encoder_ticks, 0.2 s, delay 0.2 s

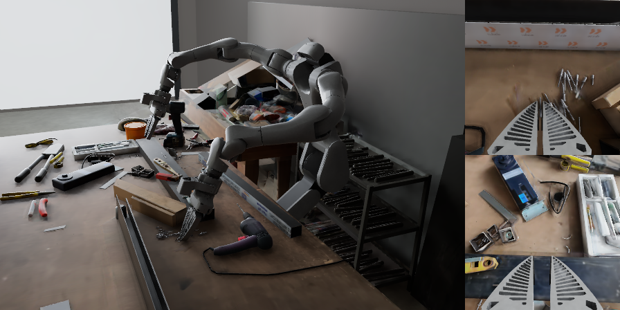R joints 47 -64 -132 -69 98 -55 9, 620 -502 134, 39 3 -92, 8 -100 0, 30. L joints -1 60 82 -85 -116 45 39, 654 327 17, 45 1 -89, 3 -100 0, 6. Camera 977 1679 822, -33 -88 -34, -94 35 0
2588,1321,547,1258,3167,1423,2154,30,2042,2735,2982,1084,727,2562,2492,6

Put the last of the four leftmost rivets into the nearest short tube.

2588,1321,547,1258,3167,1423,2154,30,2013,2751,2969,1062,686,2594,2529,1
